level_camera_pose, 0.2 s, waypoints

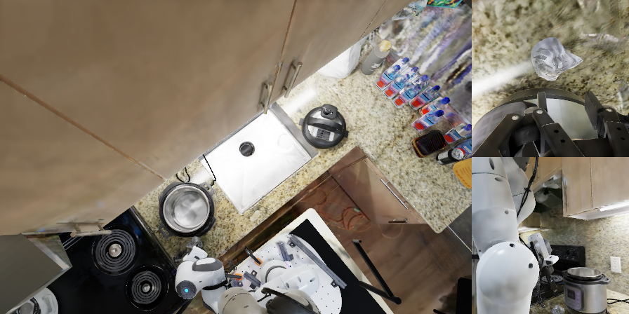R -197 1433 -106, -6 94 33, -98 0 -20, 41. Camera 1690, 0 98 22, 100 0 0
R451858223494594533402500480041

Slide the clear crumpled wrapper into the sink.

R451864224496595531401500487023
